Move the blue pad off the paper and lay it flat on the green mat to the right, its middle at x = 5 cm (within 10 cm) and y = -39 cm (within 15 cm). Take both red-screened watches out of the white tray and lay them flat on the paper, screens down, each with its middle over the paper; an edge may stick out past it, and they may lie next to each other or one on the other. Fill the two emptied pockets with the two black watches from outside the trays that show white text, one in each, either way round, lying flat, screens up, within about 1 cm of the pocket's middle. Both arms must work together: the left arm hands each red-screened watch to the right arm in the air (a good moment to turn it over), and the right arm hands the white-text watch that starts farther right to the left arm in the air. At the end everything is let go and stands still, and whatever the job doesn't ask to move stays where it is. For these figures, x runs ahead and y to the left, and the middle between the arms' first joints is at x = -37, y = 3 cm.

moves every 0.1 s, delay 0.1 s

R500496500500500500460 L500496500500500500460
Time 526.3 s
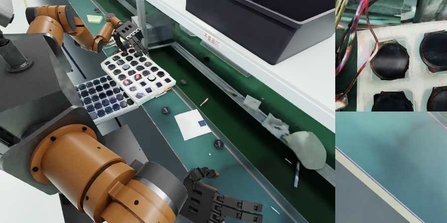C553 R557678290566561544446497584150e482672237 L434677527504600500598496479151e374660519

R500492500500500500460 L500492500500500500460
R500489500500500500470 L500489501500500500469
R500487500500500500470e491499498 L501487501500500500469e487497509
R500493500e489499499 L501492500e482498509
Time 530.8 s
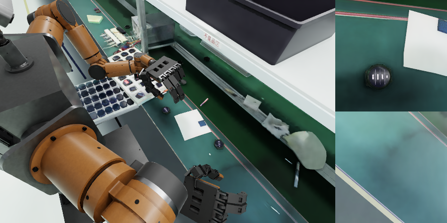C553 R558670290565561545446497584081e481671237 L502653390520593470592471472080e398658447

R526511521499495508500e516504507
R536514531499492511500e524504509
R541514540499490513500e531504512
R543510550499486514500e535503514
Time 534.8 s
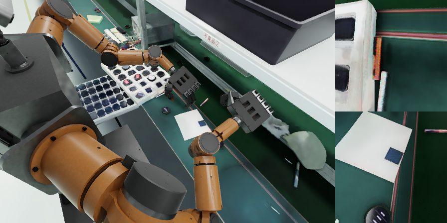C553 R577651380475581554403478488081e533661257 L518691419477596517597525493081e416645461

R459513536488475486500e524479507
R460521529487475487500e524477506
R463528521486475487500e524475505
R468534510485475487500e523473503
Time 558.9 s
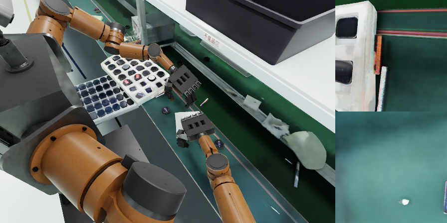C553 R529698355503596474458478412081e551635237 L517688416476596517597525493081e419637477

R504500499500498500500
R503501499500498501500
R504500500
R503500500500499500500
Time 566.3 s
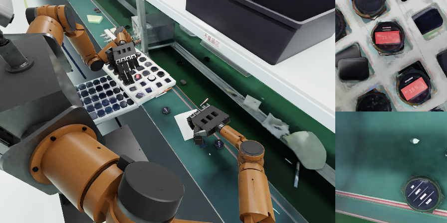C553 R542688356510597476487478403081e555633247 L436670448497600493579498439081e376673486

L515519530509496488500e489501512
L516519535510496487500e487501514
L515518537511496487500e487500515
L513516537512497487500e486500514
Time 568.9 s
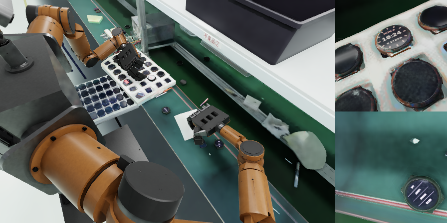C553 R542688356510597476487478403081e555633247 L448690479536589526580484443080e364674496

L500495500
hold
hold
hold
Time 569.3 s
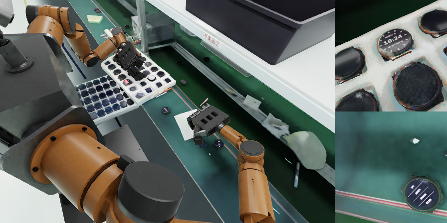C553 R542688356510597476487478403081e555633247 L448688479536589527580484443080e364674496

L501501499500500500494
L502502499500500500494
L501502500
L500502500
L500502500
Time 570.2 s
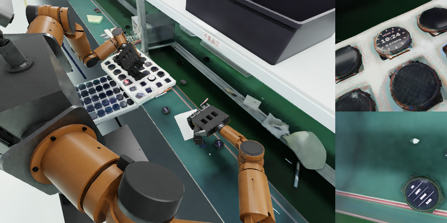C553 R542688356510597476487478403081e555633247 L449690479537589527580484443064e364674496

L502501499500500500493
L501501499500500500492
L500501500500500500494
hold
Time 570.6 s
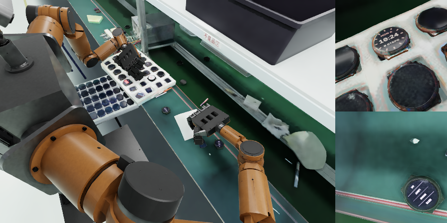C553 R542688356510597476487478403081e555633247 L449690478537589526580484443050e365674496

hold
L500498500
L500497500
L500493500
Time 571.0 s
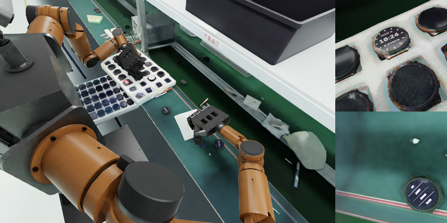C553 R542688356510597476487478403081e555633247 L449690478536589526580484443049e365674496

L500489500
L501487500
L501486500e508499499
L500486501e509499499
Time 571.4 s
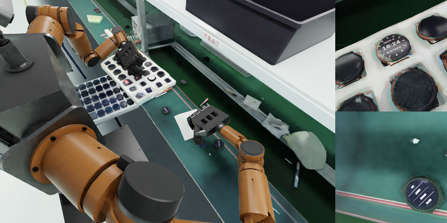C553 R542688356510597476487478403081e555633247 L449685478536589526580484443049e367673497

L501486501
L501493500
hold
hold
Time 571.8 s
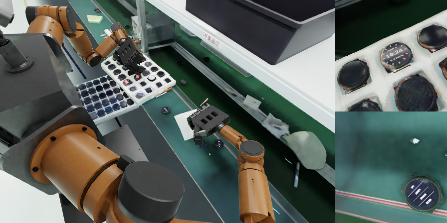C553 R542688356510597476487478403081e555633247 L449681478536589527580484443049e369673497

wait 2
L498505501500500500519
L496511501500500500519
L497509501500499500505
L499509500
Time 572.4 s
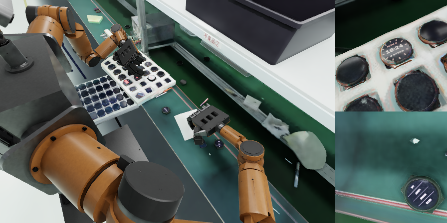C553 R542688356510597476487478403081e555633247 L448684479537589527580484443069e367673496

L499512500
L499511500
L500510500
L500507500
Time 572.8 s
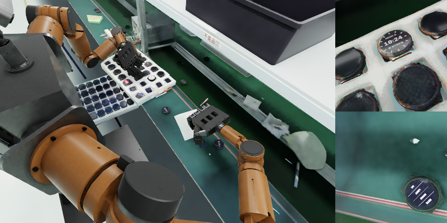C553 R542688356510597476487478403081e555633247 L448688479537589527581484443069e365674495

L500505500
L500504500
L499502499
L501501499500500500495
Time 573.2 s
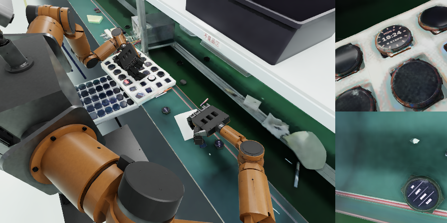C553 R542688356510597476487478403081e555633247 L448690479537589527581484443069e364674494

L502501499500500500495
L502501499500500500494
L501501499500500500494
L501501499
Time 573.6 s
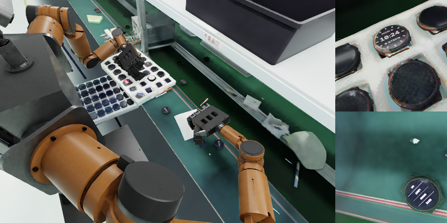C553 R542688356510597476487478403081e555633247 L449691478537589527581484443057e365674494

L501502500e504500496
L500501500500500500493
L500500500500500500493
hold
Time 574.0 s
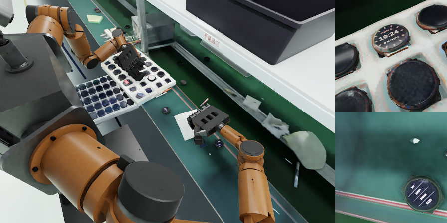C553 R542688356510597476487478403081e555633247 L449691478537589527581484443050e365675493

hold
L500499500
L500497500
L500492500
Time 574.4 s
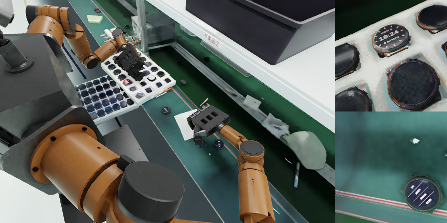C553 R542688356510597476487478403081e555633247 L449691478537589527581484443049e366675493

L500488500
L500487500
L501487500
L501493501
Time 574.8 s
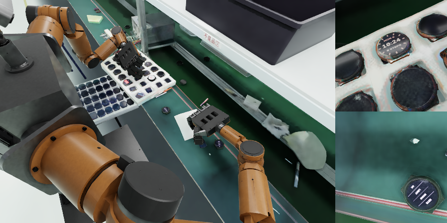C553 R542688356510597476487478403081e555633247 L449686478536589527581484443049e367674494

L500492501
L500487500
L501492500
hold
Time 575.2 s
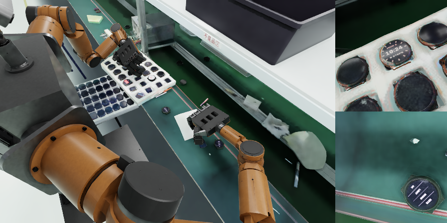C553 R542688356510597476487478403081e555633247 L449682478536589527581484443049e369673495

hold
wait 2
L502500498e501500499
L510498492497498500500e503501495
L520496484494495499500e504502488
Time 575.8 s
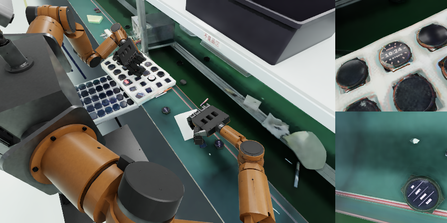C553 R542688356510597476487478403081e555633247 L450682477536589526581484444049e370673494

L528494477493494498500e506503483
L535491471491493498500e509502479
L540488465489491498500e510502474
L543484461488491498500e511501471
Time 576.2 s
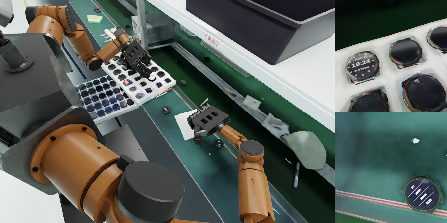C553 R542688356510597476487478403081e555633247 L464678466536591519586475456049e373674486

L544480458488491498500e513499469
L544475455488490498500e512498467
L543471454487490497500e511496466
L540467453487491497500e511494466
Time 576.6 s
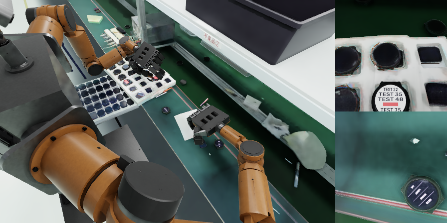C553 R542688356510597476487478403081e555633247 L485669448537592508591465476050e378674473

L535464454488491497500e511493468
L530462457489492497500e510492469
L525462461489493498500e510490472
L520462465490494497500e508491475
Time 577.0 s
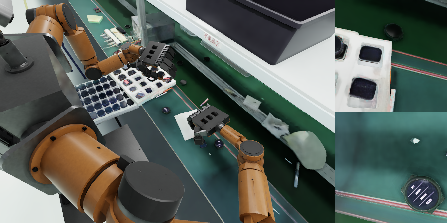C553 R542688356510597476487478403081e555633247 L500653429541591496591459496050e383670459

L515466470492495497500e506491479
L511471476494496498500e505492483
L506478483495497499500e504494488
L503488490497498499500e501497493
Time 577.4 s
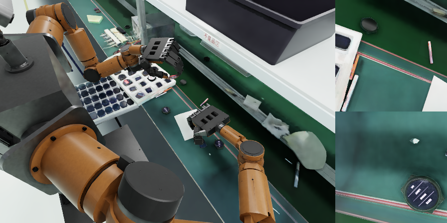C553 R542688356510597476487478403081e555633247 L507639418545589489589456508050e386667451

L501496496e501499497
hold
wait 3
R497500502500501501500e500501501
R490498509501503504500e498504503
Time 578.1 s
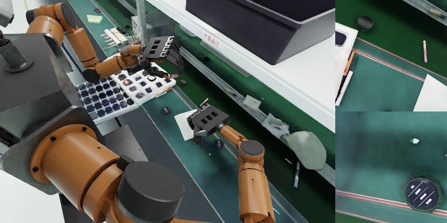C553 R542688357510597476486478403081e555634247 L507637416546588488589455510050e386666449

R481495517501506509500e496509506
R473492523501508513500e494514508
R466488529502510517500e491517510
R461483533502513521500e489520511
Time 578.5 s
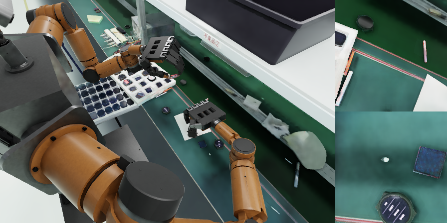C553 R533685365491597478479476405081e553638250 L507637416546588488589455510050e386666449

R458478536502514525500e486523512
R457473537502515529500e483525513
R459468536501516532500e480526512
R463464535500517535500e477526513
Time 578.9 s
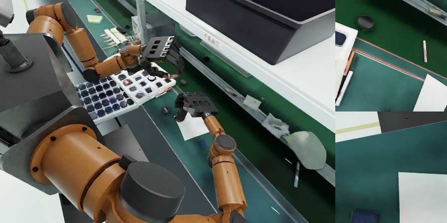C553 R515674381447584487469466411081e546648255 L507637416546588488589455510050e386666449

R469462533499517537500e474526512
R476463530499517538500e472525511
R486465527499517538500e470524510
R493469522498516538500e468523509
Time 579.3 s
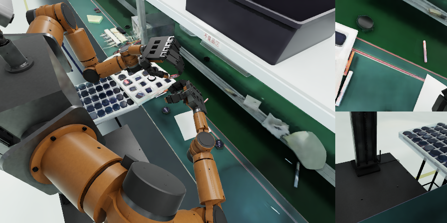C553 R503657396408539507471446421081e535659261 L507637416546588488589455510050e386666449

R498473517497515539500e468520508
R504480514497514535500e470517508
R507486511497513533500e471514507
R509492507497511529500e473512505
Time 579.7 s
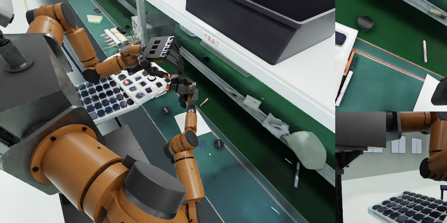C553 R504647403406484530490430429081e522668264 L507637416546588488589455510050e386666449

R509496504497510525500e477509504
R508499502497508520500e481507503
R506501501498505514500e486505503
R504500501499503508500e492502502
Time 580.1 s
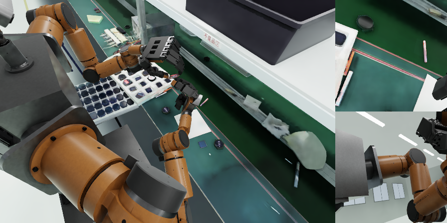C553 R508645405422454544506426433081e512671265 L507637416546588488589455510050e386666449

Re498501501
hold
hold
hold
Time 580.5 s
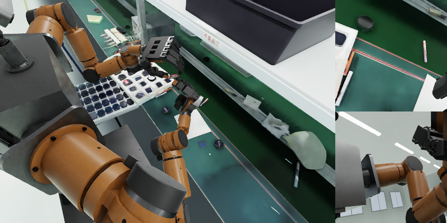C553 R509646405425451545508426433081e511672266 L507637416546588488589455510050e386666449

hold
R498497502500500500496
R497494504
R498493505
R498493505
R497493504
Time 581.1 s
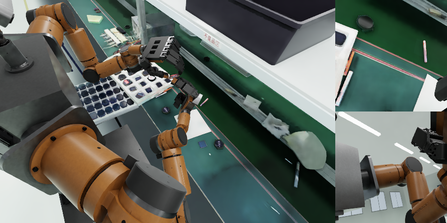C553 R508643407425451545508426434076e511671268 L507637416546588488589455510050e386666449

R497493504
R498495503e508497504
R499497502e508497502
R499499502500500500492
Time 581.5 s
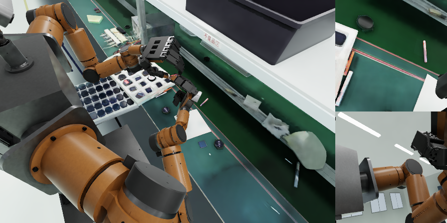C553 R507641408426451545508426433076e513671270 L507637416546588488589455510050e386666449

R499500502500500500492
R499501502
R500501502500500500495
R500501502500500500494
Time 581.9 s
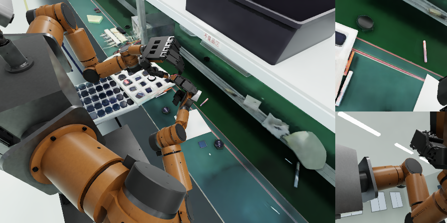C553 R507641409425451545508426433065e513670271 L507637416546588488589455510050e386666449

R500501501500500500494
R500501501500500500495
R500500501500500500494e506498500
R500500500500500500495e506498500
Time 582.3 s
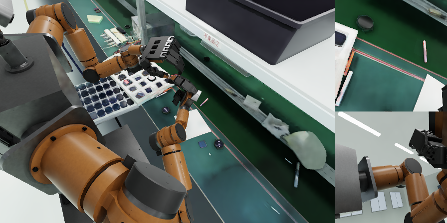C553 R507641410426451545508426433054e513670271 L507637416546588488589455510050e386666449

hold
hold
hold
hold
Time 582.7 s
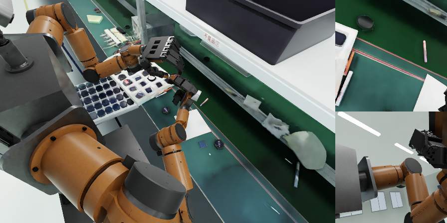C553 R507641410425451545508426433050e514670271 L507637416546588488589455510050e386666449

hold
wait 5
L500500500500500500509
L500500500500500500509
hold
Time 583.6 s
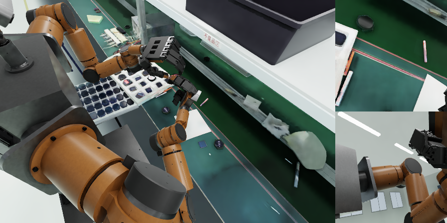C553 R507641410425451545508426433050e515670271 L507637416546588488589455510057e386666449

hold
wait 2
L500500500500500500510
L499500500500500500510
L498499501500500500511e501505522
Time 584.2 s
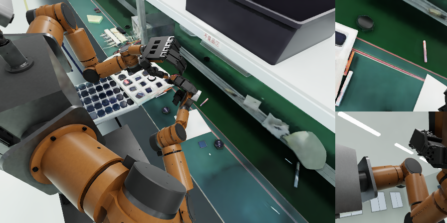C553 R507641410425451545508426433050e515670271 L507637416546588488589455510067e386667450

L497498502500500500508e502506529
L496494505
L496490507
L498493505e505501524
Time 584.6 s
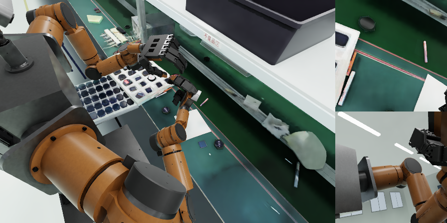C553 R507641410425451545508426433050e515670271 L506635417545588488589456510076e386668458

L498493505e505501531
L496491507
L498493506
L498493506
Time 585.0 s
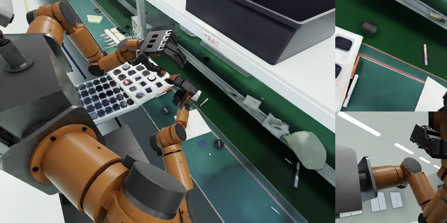C553 R507641410425451545508426433050e515670271 L504631420545588488589456510076e388668467

L496490507e506498521
L498492505e505497522
L499497502
hold
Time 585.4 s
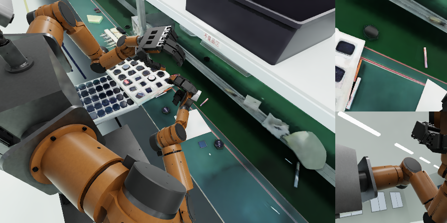C553 R507641410425451545508426433050e515670271 L503628422546588488589455510076e390667472

hold
hold
R499501500e500500500
R497503500499499496500e501500500
R494506499498498492500e502499499
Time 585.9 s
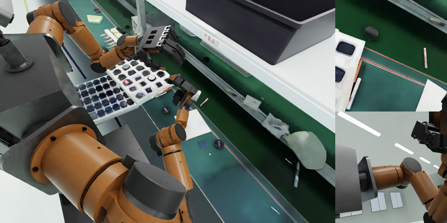C553 R506642410424452545507425434050e515670271 L503628422546588488589455510076e390667473

R492508497498497489500e504499498
R490512496497497485500e505498497
R489516496496496483500e506498497
R488519494495495480500e506498497
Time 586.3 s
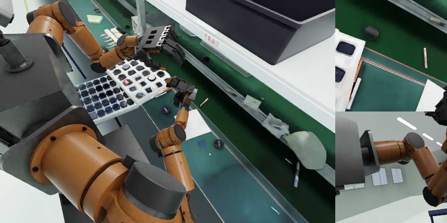C553 R502646408414471543495422437050e517669270 L503628422546588488589455510076e390667473

R489521493495495477500e507497496
R490525491494494475500e509497496
R493528489493493474500e509496495
R496530488493493473500e509496495
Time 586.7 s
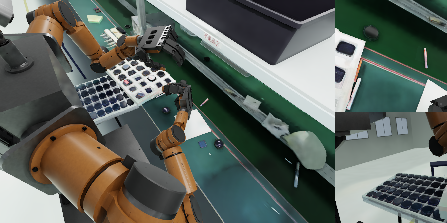C553 R498657405407510535470424443050e520668269 L503628422546588488589455510076e390667473

R500531487493493471500e509496494
R504532485493492470500e510495494
R508532483493492470500e510495493
R512532482492493469500e509495494
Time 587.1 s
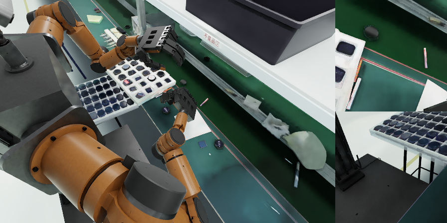C553 R499672398419556521444439445050e524666266 L503628422546588488589455510076e390667473

R516530482492493469500e509495495
R519526482492492469500e509494494
R522523481492492469500e509494494
R524520481492493470500e509494494
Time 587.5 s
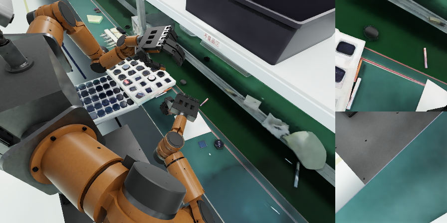C553 R507685390456590503425466443050e528664264 L503628422546588488589455510076e390667473

R525516482492493472500e508494495
R525511483493493473500e508495494
R525508485493494474500e507495495
R524506486493494476500e507495496
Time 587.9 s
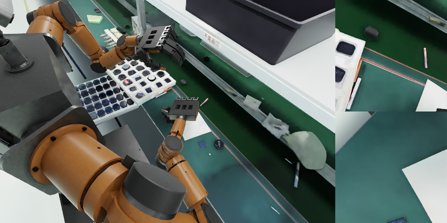C553 R519691382501599489423494437050e532661261 L503628422546588488589455510076e390667473

R522502487494494479500e506495495
R520500489495495481500e505496495
R517499491495496483500e504496497
R514499492496497486500e504497498
